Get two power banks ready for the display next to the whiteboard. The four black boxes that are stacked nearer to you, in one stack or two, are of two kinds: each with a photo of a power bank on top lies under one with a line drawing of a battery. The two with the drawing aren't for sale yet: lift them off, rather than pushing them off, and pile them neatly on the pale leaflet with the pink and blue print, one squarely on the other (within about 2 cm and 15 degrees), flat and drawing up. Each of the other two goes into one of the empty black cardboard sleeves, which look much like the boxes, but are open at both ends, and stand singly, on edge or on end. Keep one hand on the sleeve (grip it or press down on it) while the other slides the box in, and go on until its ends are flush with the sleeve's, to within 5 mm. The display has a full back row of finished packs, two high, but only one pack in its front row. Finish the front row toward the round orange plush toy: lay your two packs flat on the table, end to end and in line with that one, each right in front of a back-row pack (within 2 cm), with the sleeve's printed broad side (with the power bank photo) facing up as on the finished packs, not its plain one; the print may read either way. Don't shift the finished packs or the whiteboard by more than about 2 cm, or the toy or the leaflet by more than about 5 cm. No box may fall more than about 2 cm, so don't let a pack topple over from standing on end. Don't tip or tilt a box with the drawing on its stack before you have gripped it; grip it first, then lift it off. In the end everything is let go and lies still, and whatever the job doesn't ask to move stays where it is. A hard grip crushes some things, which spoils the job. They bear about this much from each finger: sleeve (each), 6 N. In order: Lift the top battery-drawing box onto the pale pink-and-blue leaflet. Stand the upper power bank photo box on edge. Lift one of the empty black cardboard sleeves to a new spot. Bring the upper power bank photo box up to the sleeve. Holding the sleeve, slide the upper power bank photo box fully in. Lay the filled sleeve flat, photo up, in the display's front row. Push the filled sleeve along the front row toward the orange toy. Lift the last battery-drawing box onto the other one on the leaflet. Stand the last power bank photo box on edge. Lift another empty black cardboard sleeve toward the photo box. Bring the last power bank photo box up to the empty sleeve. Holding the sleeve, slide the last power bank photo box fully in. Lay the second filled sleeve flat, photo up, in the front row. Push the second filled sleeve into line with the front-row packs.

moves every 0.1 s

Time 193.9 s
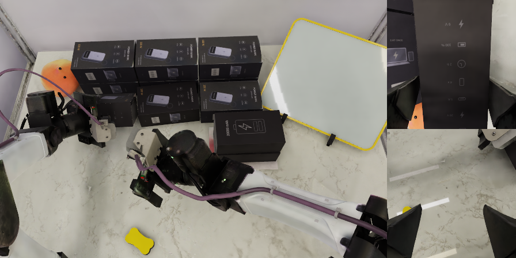C563 R463670313414546523527502596086 L431692368561553559502574432087

L496503500
L497502500
L498502500
L499502500
hold
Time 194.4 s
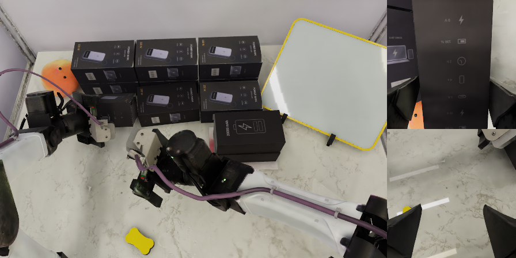C563 R463670313414546523527502596086 L430692368560553560502574432087

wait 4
L501500497
L501499494
L501495491501501500500
L501488491503501500500
L501485490506501500500
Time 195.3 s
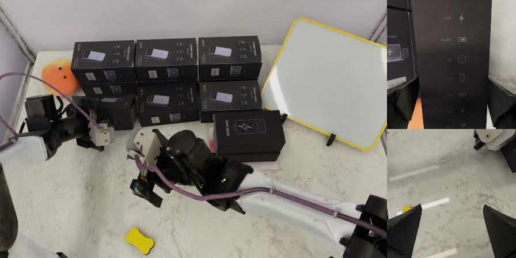C563 R463670313414546523527502596086 L430693365559554560502573432087

L502487490507501500500
L503493488507501499500
L503496490508502499500
L503497492508502499500
L504496493509502499500
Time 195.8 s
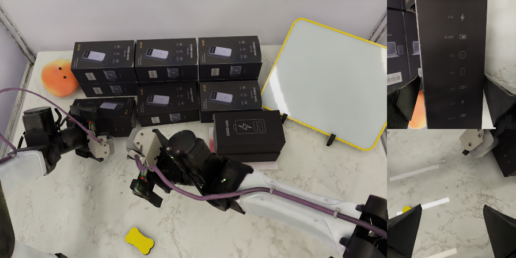C563 R463670313414546523527502596086 L429695359558553562502575434087

L505493494508502499500
L505492494508502499500
L505490495507503499500
L505491494505503498500
L505492492504503498500
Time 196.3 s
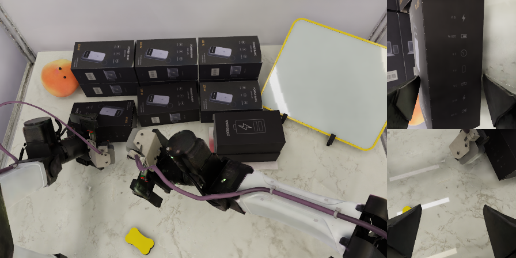C563 R463670313414546523527502596086 L429697355558551564502577436087

L506492490503503498500
L507491488503503498500
L507490489503503498500
L507493489502503498500
L506496489501503497500
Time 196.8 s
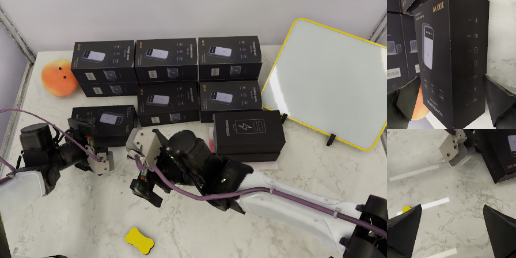C563 R463670313414546523527502596086 L429695350557550565501579438087

L506498491500503497500
L506497491500503497500
L506496490501503498500
L507496489501503498500
L507497491500502497500
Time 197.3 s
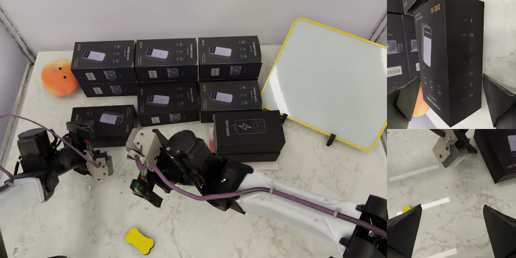C563 R463670313414546523527502596086 L429694348557549566501580439087

L507498495499503497500
L506499497499503497500
L506500497499503497500
L506500497498502497500
L507500497498502497500
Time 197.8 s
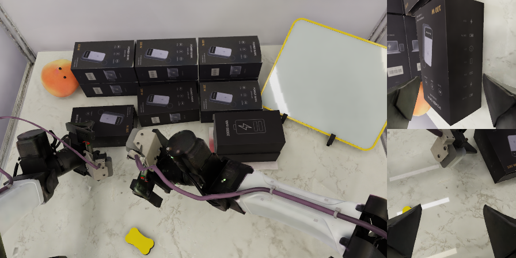C563 R463670313414546523527502596086 L429694347557549566501580440087

L506501497498502497500
L505500498499502498500
L503500499
L502500499
hold
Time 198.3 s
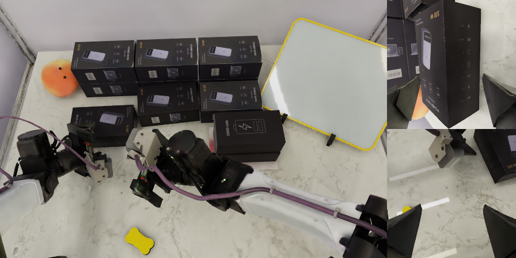C563 R463670313414546523527502596086 L430694346560548564501579439087

hold
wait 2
L497495496497493496495
L495491492493486493495
L493487488489472484495
L491488485485461477495
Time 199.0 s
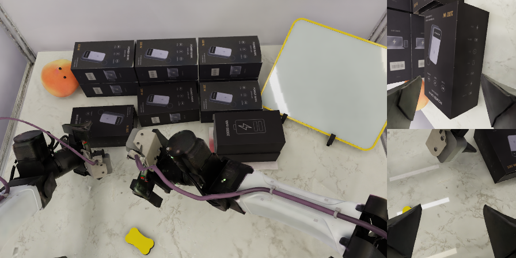C563 R463670313414546523527502596086 L430690345557546568511578438082

L493497484483454472495
L491500489483450470495
L490506493483448470495
L488509495483447470495
L488512498484446471495
